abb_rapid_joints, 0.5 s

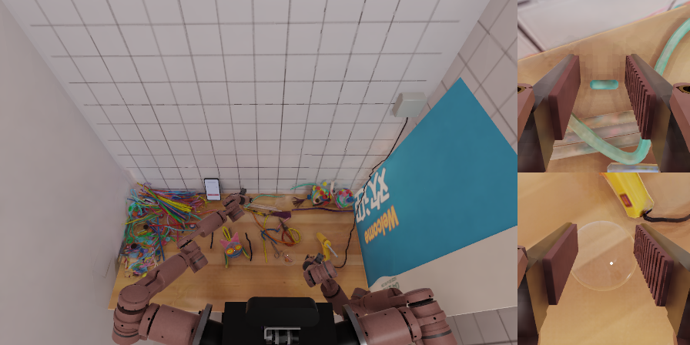R joints -80 116 51 -119 -49 122 56, 295 -203 92, 45 -27 -85, -52 -85 -1, 38. L joints -139 -104 127 -34 -6 46 -35, 667 139 18, 53 -19 -83, -33 -94 0, 30. Camera -102 39 1364, 57 2 -82, 1 -100 -2
T_ROB_R: MoveAbsJ [-80.0,115.8,51.3,-119.1,-49.0,122.2,55.5], vmax, fine, tool0;
T_ROB_R: g_MoveTo 37.6;
T_ROB_L: MoveAbsJ [-139.1,-104.1,127.5,-34.0,-6.5,45.6,-35.4], vmax, fine, tool0;
T_ROB_L: g_MoveTo 30.0;

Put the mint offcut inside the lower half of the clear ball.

T_ROB_R: g_MoveTo 39.5;
T_ROB_L: MoveAbsJ [-137.1,-103.6,127.5,-38.0,-4.8,47.0,-36.9], vmax, fine, tool0;
T_ROB_L: g_MoveTo 30.2;
